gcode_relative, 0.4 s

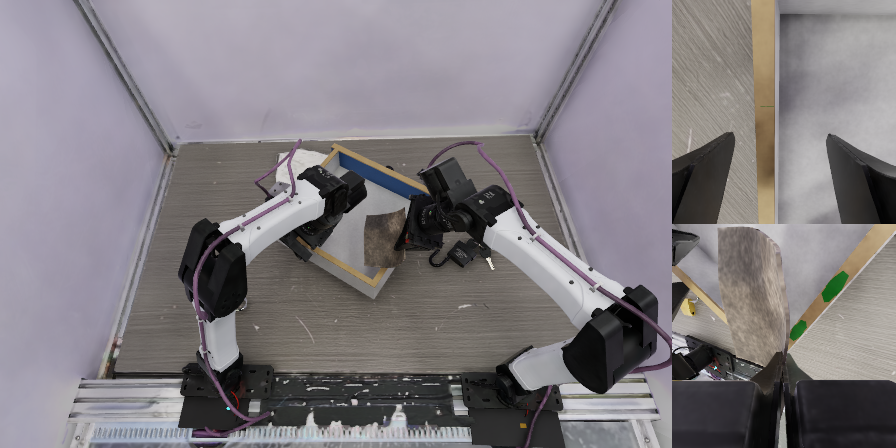R 252 -70 193, 32 48 -82, 1 -86 -50, 2. L 293 135 126, 26 46 -85, 86 -52 -2, 76. Camera -167 8 939, 53 7 -85, 4 -100 -5

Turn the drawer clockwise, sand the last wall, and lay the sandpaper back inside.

T1 G91 G1 X0.0 Y0.0 Z0.0 A0.0 B0.0 C0.0 S0.0
T2 G91 G1 X-0.7 Y-0.5 Z1.2 A-0.3 B0.2 C0.0 S0.0
